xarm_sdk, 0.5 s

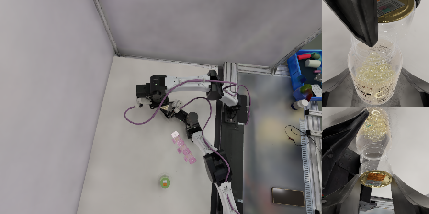R 399 -254 120, -2 -1 -100, 36 -93 0, 39. L 400 -250 36, 89 -46 -2, -46 -89 -1, 50. Camera 384 42 1044, 3 -27 -96, -99 -14 0
right.set_servo_cartesian([399.2, -253.6, 119.7, 180.0, 1.3, 21.1])
right.set_gripper_position(374)
left.set_servo_cartesian([400.4, -250.5, 36.3, -150.6, -88.6, -57.0])
left.set_gripper_position(487)

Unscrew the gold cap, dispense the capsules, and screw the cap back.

right.set_servo_cartesian([400.2, -251.8, 100.6, 180.1, 0.4, 21.1])
right.set_gripper_position(0)
left.set_servo_cartesian([400.2, -250.3, 36.3, -151.2, -88.8, -56.4])
left.set_gripper_position(99)
